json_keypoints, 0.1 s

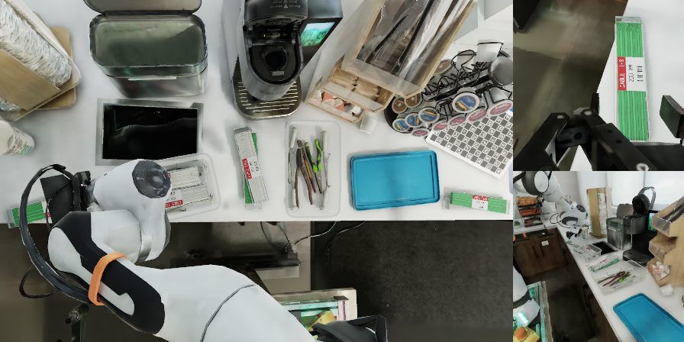R 409 511 101, -17 63 -75, 97 25 -1, 62. Camera 447 205 891, 6 -16 -98, -2 -99 16
{"arm": {"points": [429.4, 435.1, 191.8, 368.9, 500.8, 101.7, 448.4, 521.5, 100.8]}}

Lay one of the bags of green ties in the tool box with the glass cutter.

{"arm": {"points": [438.9, 456.7, 176.0, 379.2, 523.0, 85.8, 459.3, 543.1, 85.3]}}
